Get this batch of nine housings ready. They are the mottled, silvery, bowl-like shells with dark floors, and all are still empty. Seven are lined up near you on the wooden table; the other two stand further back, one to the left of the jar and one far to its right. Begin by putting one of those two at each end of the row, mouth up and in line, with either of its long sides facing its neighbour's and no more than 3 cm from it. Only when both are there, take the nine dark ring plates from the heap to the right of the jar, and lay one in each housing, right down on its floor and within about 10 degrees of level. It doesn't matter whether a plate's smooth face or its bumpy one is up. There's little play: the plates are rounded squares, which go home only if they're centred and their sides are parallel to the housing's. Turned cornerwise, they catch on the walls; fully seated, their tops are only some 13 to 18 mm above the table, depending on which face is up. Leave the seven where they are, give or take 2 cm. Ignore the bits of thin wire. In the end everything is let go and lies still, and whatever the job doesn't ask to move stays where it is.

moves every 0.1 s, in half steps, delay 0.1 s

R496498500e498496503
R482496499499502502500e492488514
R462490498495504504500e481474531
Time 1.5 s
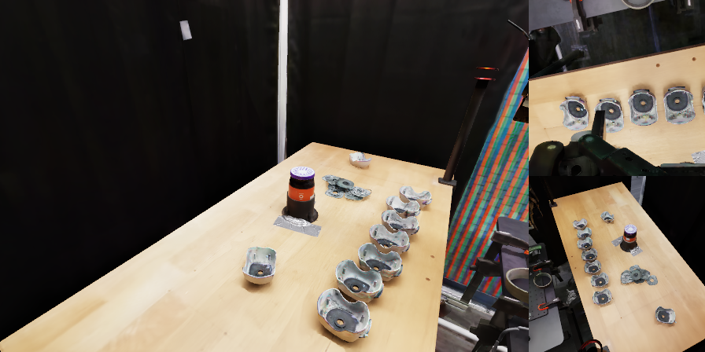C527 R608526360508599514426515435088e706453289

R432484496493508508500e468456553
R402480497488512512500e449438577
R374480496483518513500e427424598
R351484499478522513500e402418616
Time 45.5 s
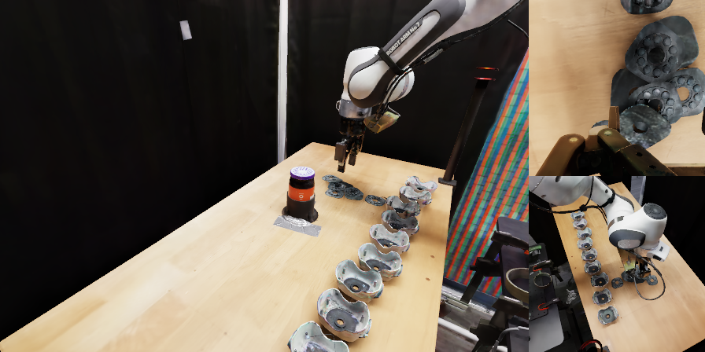C527 R567591443501600499429500430068e627460365

R531560453504594505500
R528564458504582505500
R521558473504554505500
R514552488503532502500
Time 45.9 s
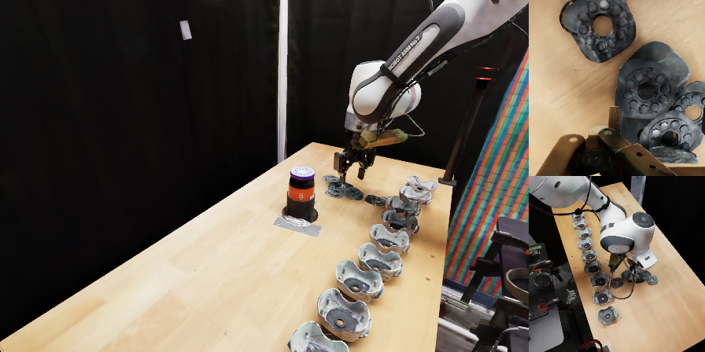C527 R570599437501600499406500467068e624460364

R511540497503516502500
R507532504505508503500
R504524505504506505500
R502520504504504505500
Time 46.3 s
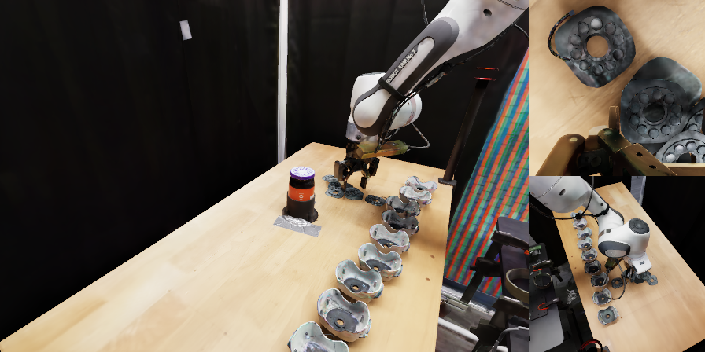C527 R571605435501600499403501475068e622462364

R502514504502504504500
R501512503
R501508503
R500506504504502505500
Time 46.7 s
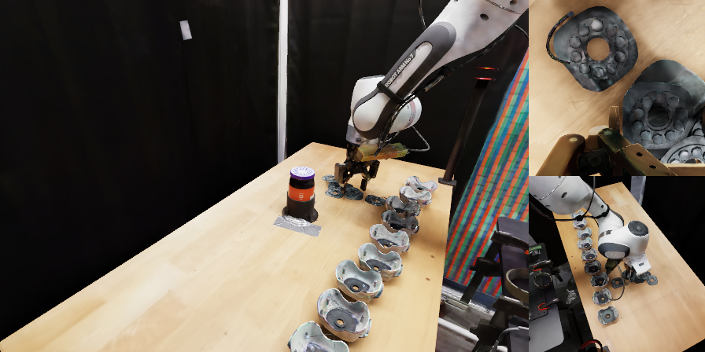C527 R572607435501600499403501475068e621463365

R500506504504502505500
R500506504504502505500
R502506501
R504504498
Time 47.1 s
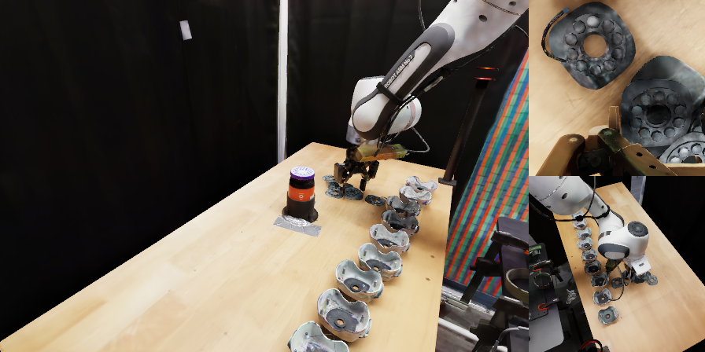C527 R571607436500600500403500477068e621464365

R504500498
R504498498
R503496499
R503496499
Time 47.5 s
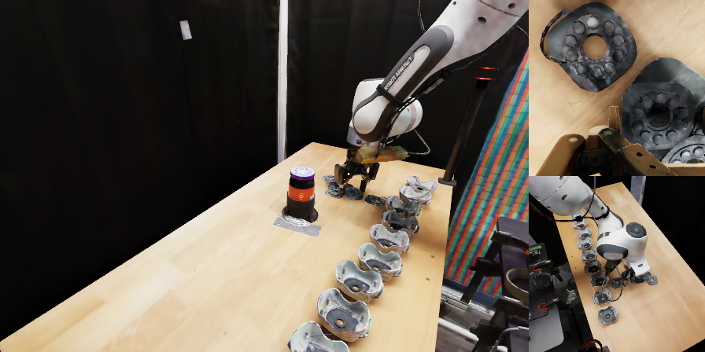C527 R571608436499600501403500477068e621464365

R501496498
R501496498
R501496498
R501496498
R501496498500500500472
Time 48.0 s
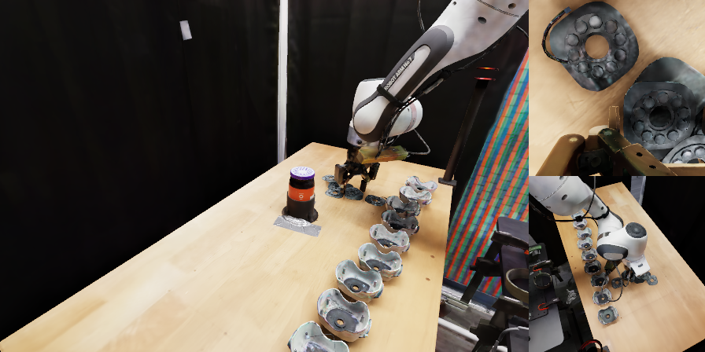C527 R571608436499600501403500476068e621464365

R501498498500500500472
R501498498500500500474
R504502498498500499484
R504488498498500499487
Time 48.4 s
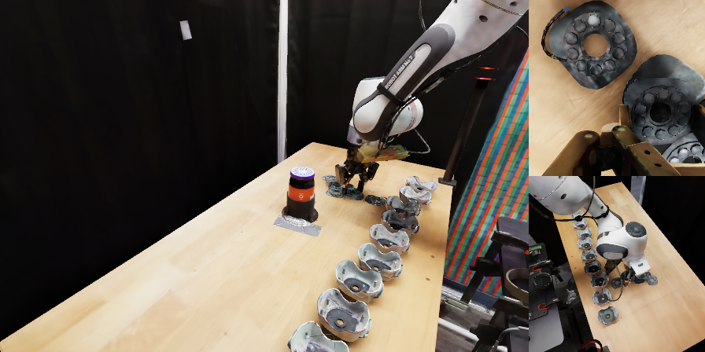C527 R571607436499600501403499476053e621463364

R504472498498498499487
R508440495498484499487
R511408493498470499490
R556400478498452496490
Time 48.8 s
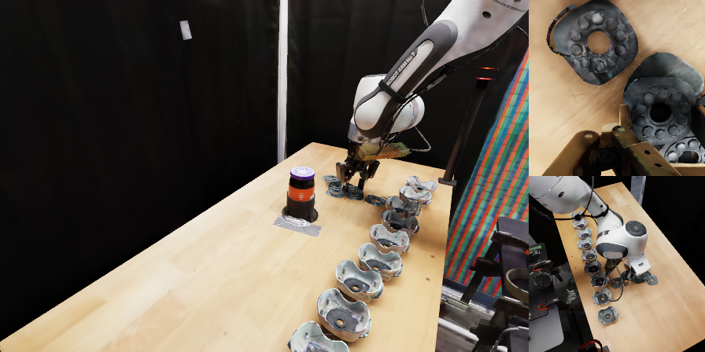C527 R571604436498600501404499473053e623461363

R602404463498440496490
R645436450498432496490
R671464442498428496490
R667490444499432497490
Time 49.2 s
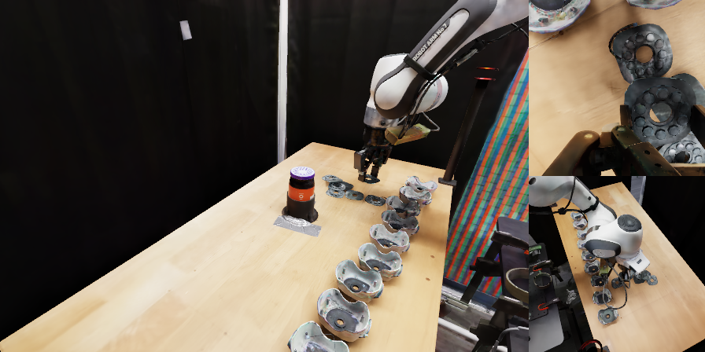C527 R584593433499600500416499446052e633452359

R649504450501436498490
R616512458503444499490
R590514468503452502490
R556518480503466502490
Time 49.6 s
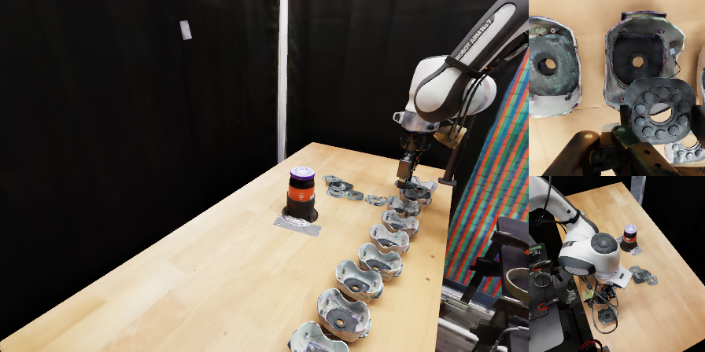C527 R607595425501600498436499423052e643445356

R534520490503478502490
R513520498503488502490
R501518503503494502490
R495516509
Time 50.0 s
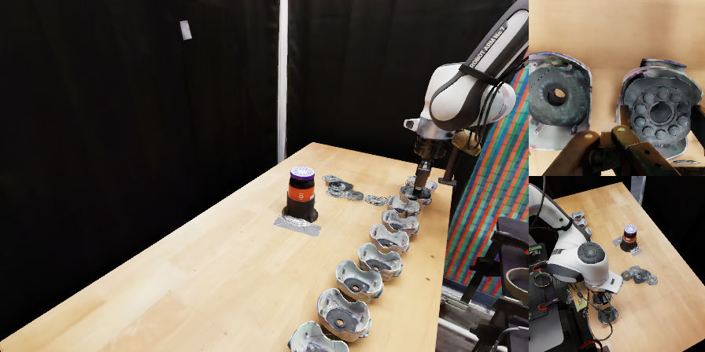C527 R615598421501600499445499416052e645445356

R494516510
R494514513
R493514515
R493512515
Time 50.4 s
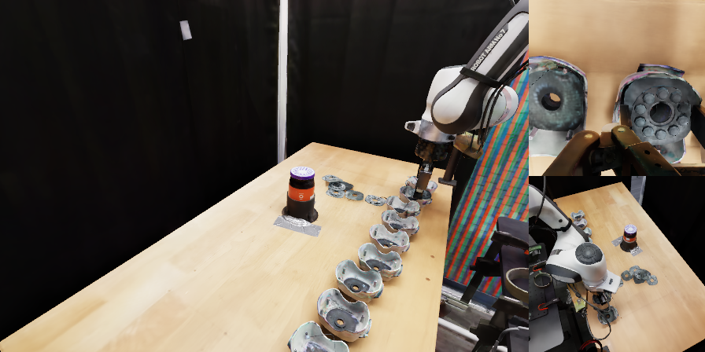C527 R615599420500600499446500416052e645445356

R493512515
R495512516
R495512516
R496512514
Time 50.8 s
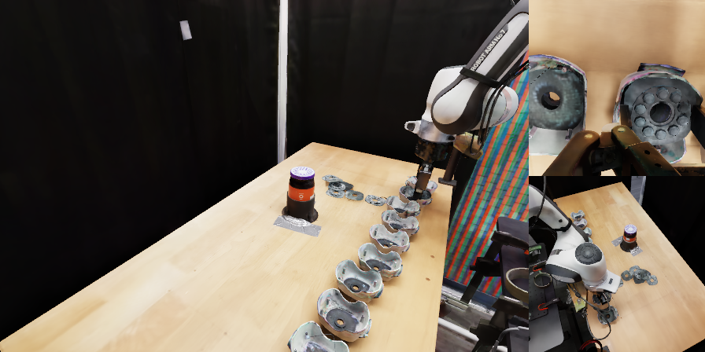C527 R614599420500600500446500416052e645445356

R497512512
R498512511
R500510507
R497502505
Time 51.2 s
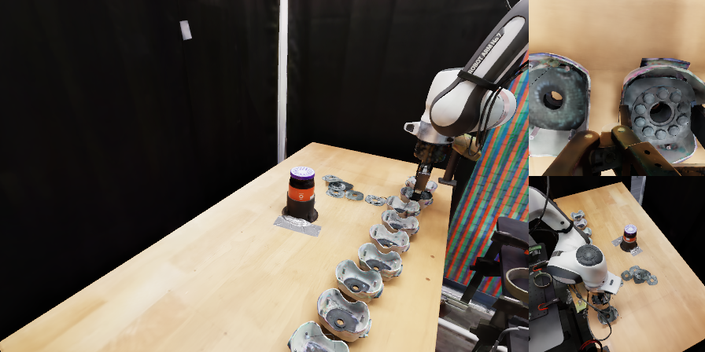C527 R615601422500600500446500416052e645446357

R492492505
R495492501
R496492500
R497492498
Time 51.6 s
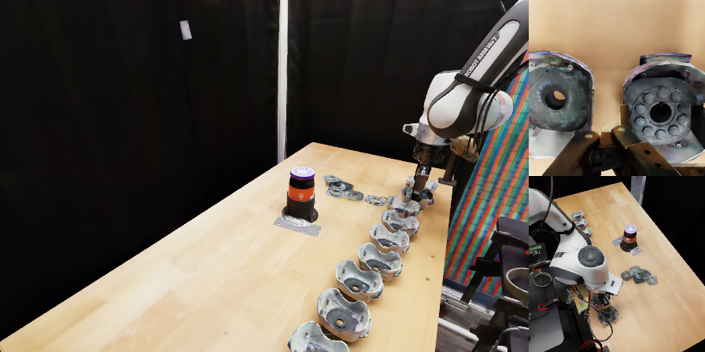C527 R614602422500600500446500416052e644447359

R497492498
R498492496
R499492497
R500492496
R500492496
R501492491
R502494489
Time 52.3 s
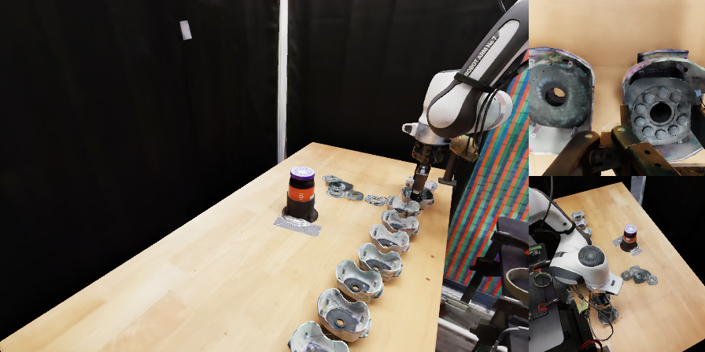C527 R614602423500600500446500416052e644447359

R503496488
R503496488
R505498489
R505498489
R505498489
R505498489
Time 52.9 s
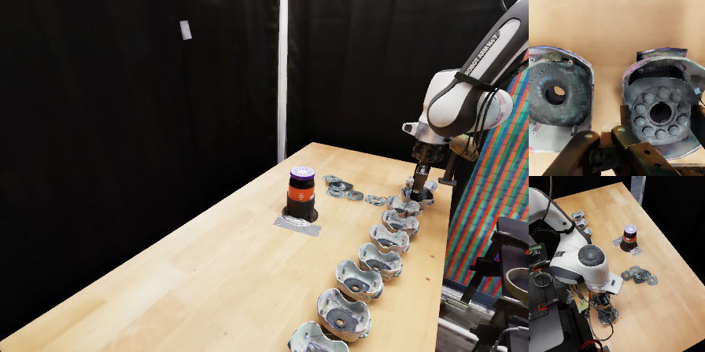C527 R614601423500600500446500416052e644446358

R503498490
R501498494
hold
hold
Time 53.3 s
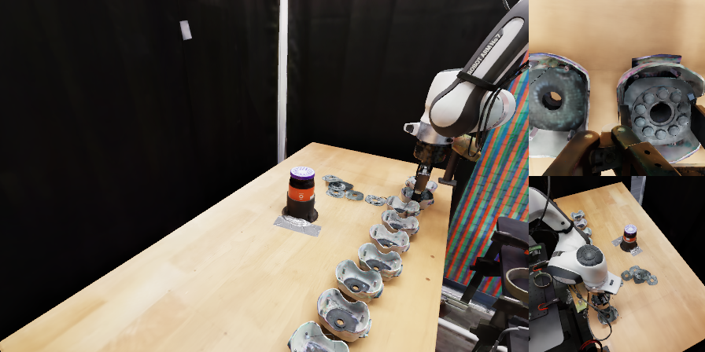C527 R614601421500600500446500416052e645446358

hold
hold
hold
R501500503
R502500504
R502500504
R501500505
R501500505
R500500504
R500500504
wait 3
R499500502500500500515
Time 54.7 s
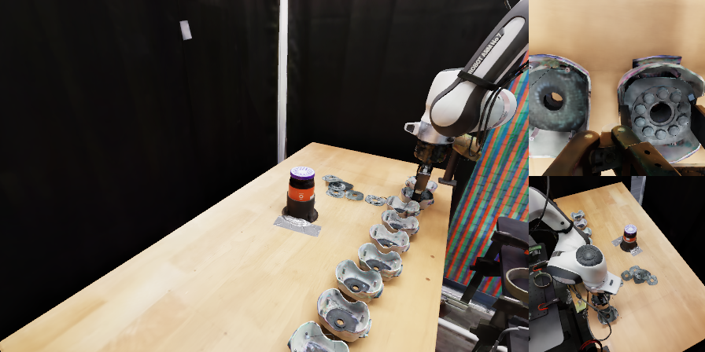C527 R615601421500600500446500416052e645446357

R499500502500500500515
R500500500500500500515
R500500500498500499508
R500486500
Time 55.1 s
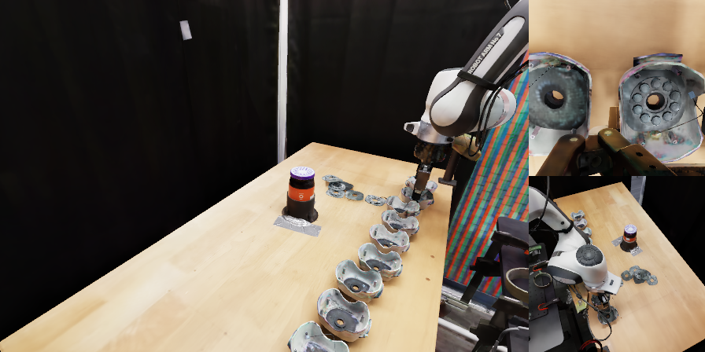C527 R614601422500600500446500416068e645446357

R500470500
R477448507
R457430514
R412442529
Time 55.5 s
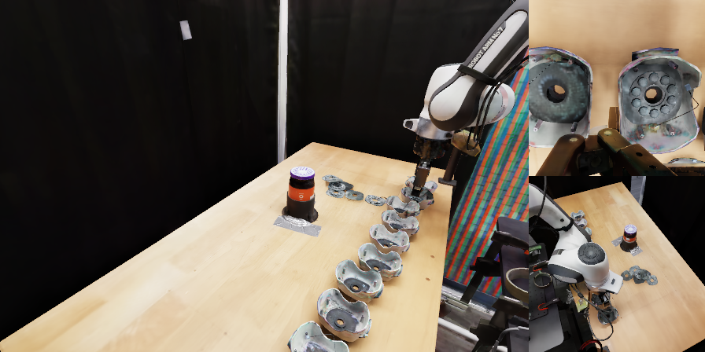C527 R613597422500600499446499416068e645445356

R380464540
R359488548
R349510553
R356526556
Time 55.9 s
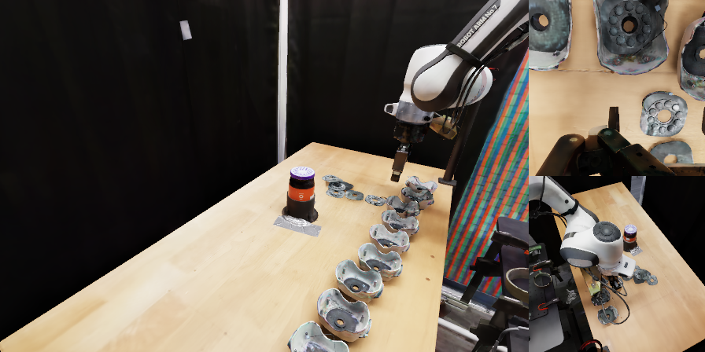C527 R596588427498600499446498416068e643445354

R367534557
R391534553
R410530548
R435526538
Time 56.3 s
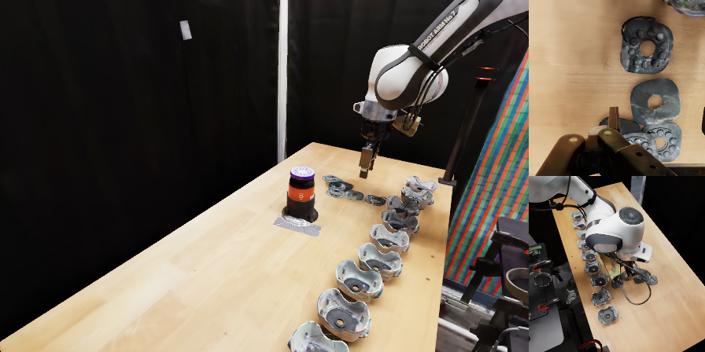C527 R576589433499600499446499416068e634451359

R454522530
R473520521
R485518514
R493516508
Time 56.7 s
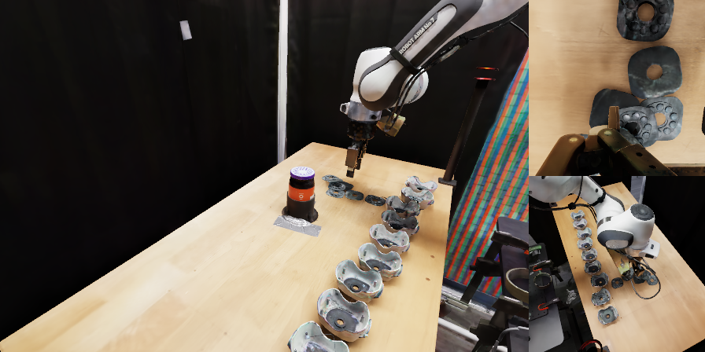C527 R569590436499600499446499416068e629455362

R497514505
R498514503
R498514503
R500512504
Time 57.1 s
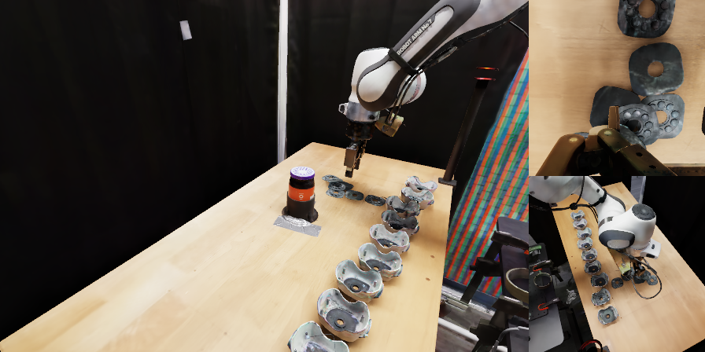C527 R569591437499600499446499416068e629456362

R501510503
R501506503
hold
hold
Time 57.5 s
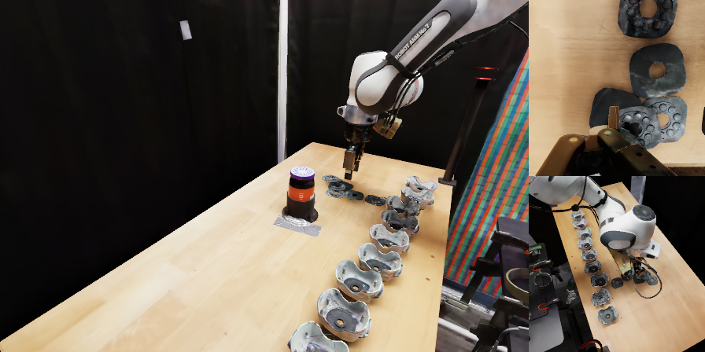C527 R568592437501600499446500416068e628457363

R501496503
hold
hold
hold
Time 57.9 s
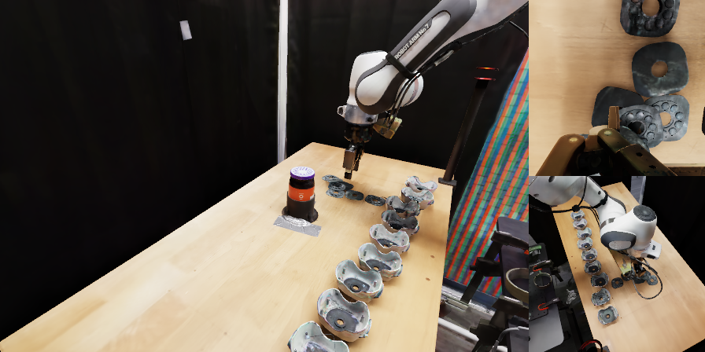C527 R568592437501600499446500416068e628457363

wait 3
R506514490502492501500
R510528483502484501500
R517552473502474501500
R522572467502466501500
R521574473502472501500
R519570481502480501500
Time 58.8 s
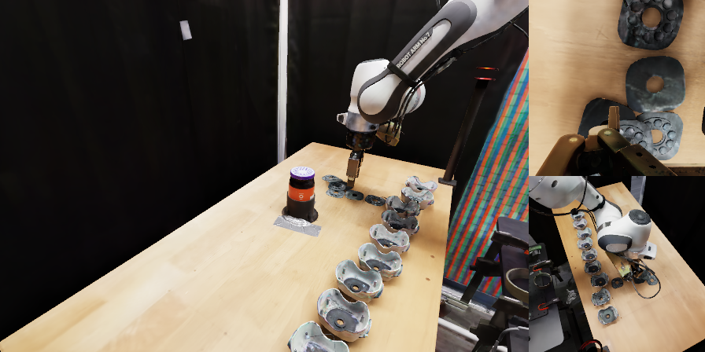C527 R570598434501600499455500411068e627458364

R511552493503488502500
R505540499502492504500
R503528502502494504500
R503522502502494504500
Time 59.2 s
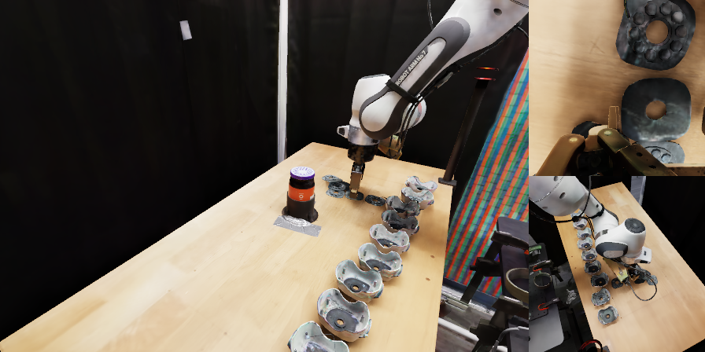C527 R571606432502600499460500408068e626461366

R503516502
R502514501
R502510501
R502508501
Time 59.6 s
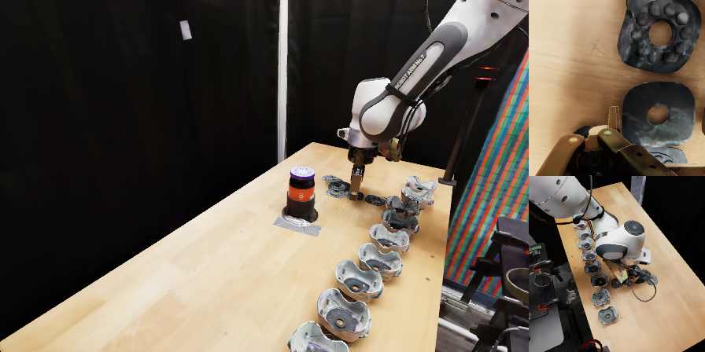C527 R572608432501600499461500408068e625462367

R501508503
R502508504
R503508502
R503506499
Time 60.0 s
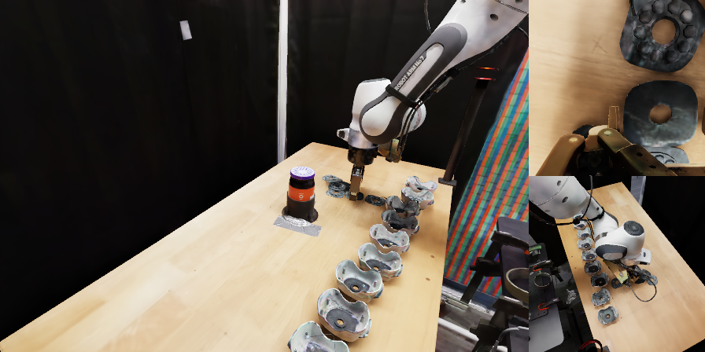C527 R572608432501600500462500408068e625462367

hold
hold
R498498496
R499498497
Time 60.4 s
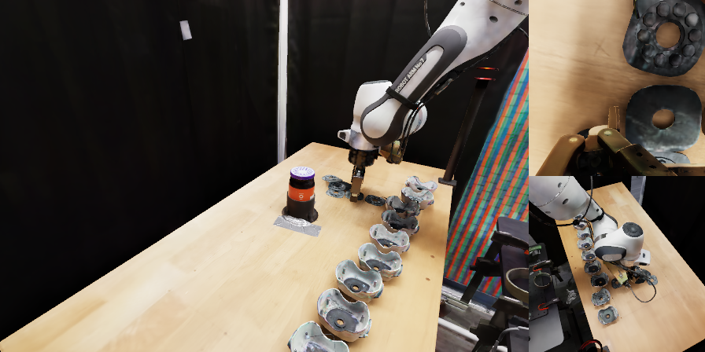C527 R572609432500600500463500407068e625463368

hold
hold
hold
hold
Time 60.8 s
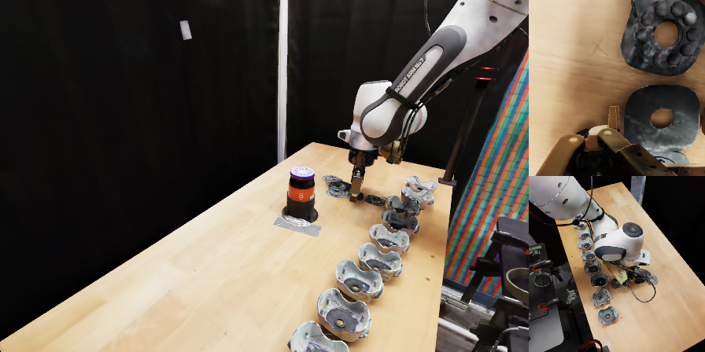C527 R572609432500600500462500407068e625463368

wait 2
R500498500500500500472
R500498500500500500472
R500498500500500500474
R501500498498500499484
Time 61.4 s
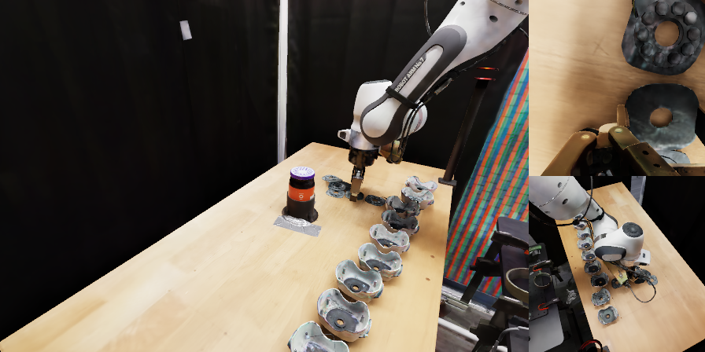C527 R572609432500600500462500407055e625462368

R501484498498502499485
R499468497498502499485
R503432495498510499485
R509400489499516497490
R551404454499526497490
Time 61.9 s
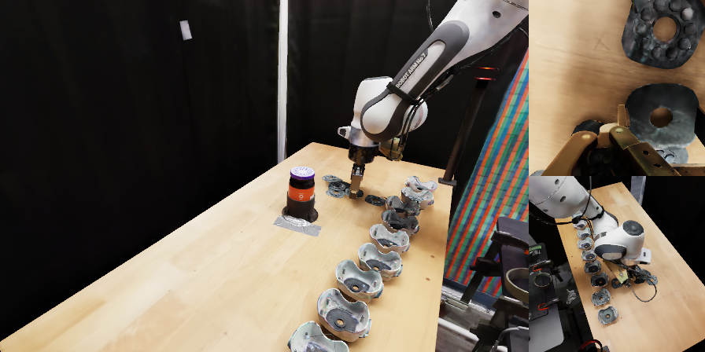C527 R571605433499600500461500408055e627460366

R591420419499532497490
R618454394498534496490
R627476383498536496490
R609488398501532498490
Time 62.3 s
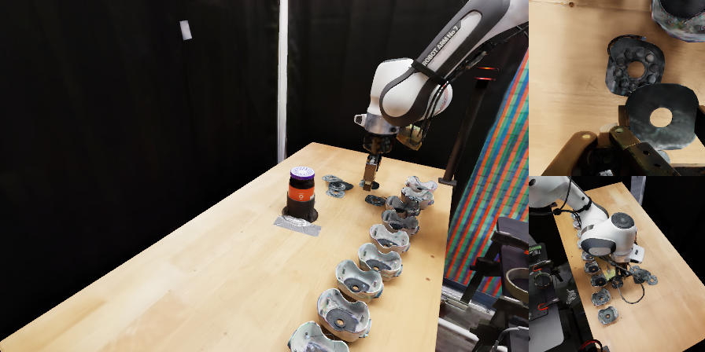C527 R581596424500600499449499414055e634451358

R592492413503528499490
R564492436502520501490
R546490455502516501490
R523488477502512501490
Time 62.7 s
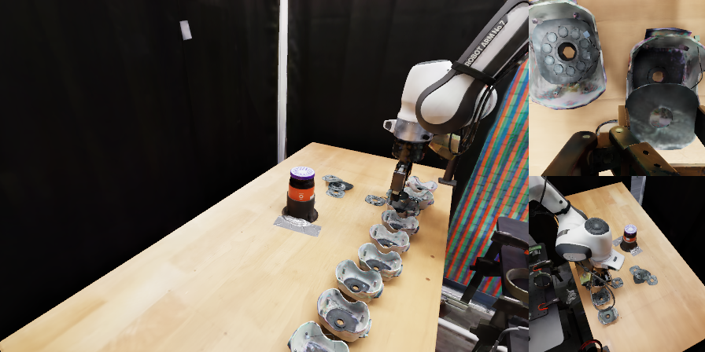C527 R595596411501600499440499420055e641445352

R508488491503508502490
R498490499504506500490
R496492502503506499490
R496492502503506499490
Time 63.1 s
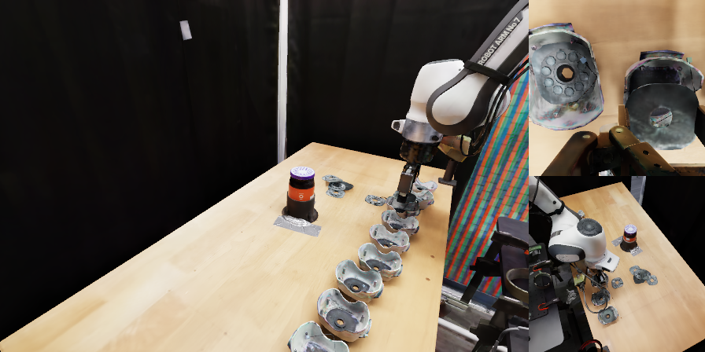C527 R598596409500600499438499421055e643443350

R497492505
R498494503
R498494503
hold
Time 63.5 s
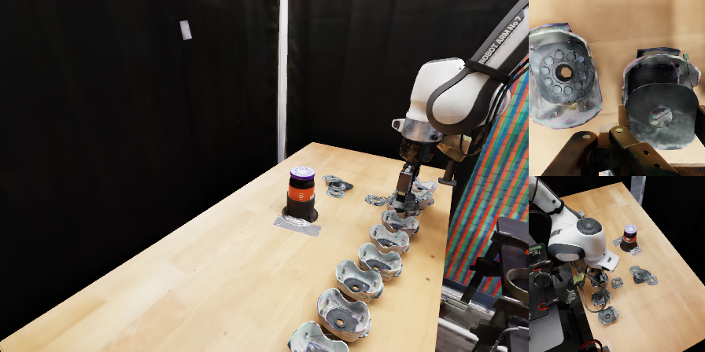C527 R597595409500600500436500423055e643443349

hold
hold
hold
hold
